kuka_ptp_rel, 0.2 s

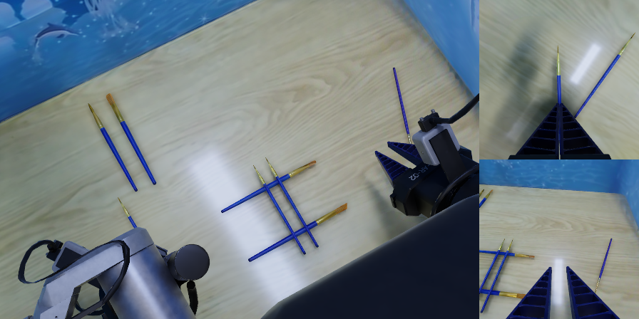R joints 43 -31 3 -138 -19 29 -84, 267 -279 111, 81 12 -57, 14 -99 -1, 23. L joints -52 43 -73 -118 40 92 -34, 277 133 41, 21 16 -96, 60 -80 0, 4. Camera 149 30 874, 26 -14 -95, -48 -88 0

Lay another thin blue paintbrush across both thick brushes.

R: GRIP(21.9)
L: PTP_REL {A1 -0.14, A2 0.00, A3 0.15, A4 -0.24, A5 0.15, A6 0.26, A7 -0.09}
L: GRIP(0.0)
